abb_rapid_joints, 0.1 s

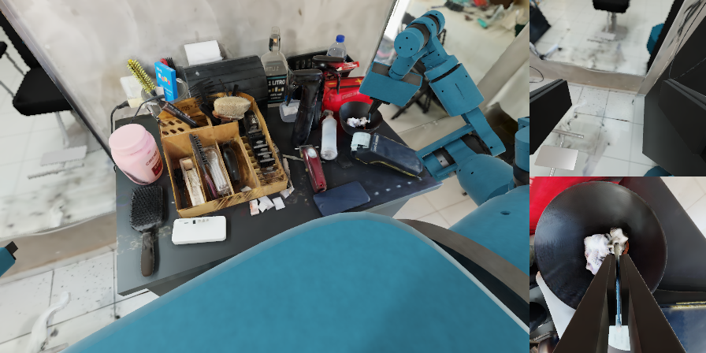R joints 139 -46 69 90 46 -113 -116, 453 -686 111, 21 -10 -97, -77 -64 -10, 3. L joints -111 -38 165 -123 18 68 -87, 544 420 43, 77 -1 -64, -1 -100 1, 72. Torso joints 416. Base. Head -30 54. Camera 53 -31 650, 50 -31 -81, -50 -87 2
T_ROB_R: MoveAbsJ [139.2,-46.0,68.6,90.1,45.8,-112.5,-115.7], vmax, fine, tool0;
T_ROB_R: g_MoveTo 2.7;
T_ROB_L: MoveAbsJ [-111.2,-38.3,165.4,-123.0,18.3,68.1,-87.5], vmax, fine, tool0;
T_ROB_L: g_MoveTo 72.0;
Set_torso [415.7];
Set_base [0.0,0.0,0.0];
Set_head [-30.0,53.9];

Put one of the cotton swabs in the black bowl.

T_ROB_R: MoveAbsJ [138.7,-46.1,68.4,88.8,45.3,-111.1,-116.5], vmax, fine, tool0;
T_ROB_R: g_MoveTo 0.0;
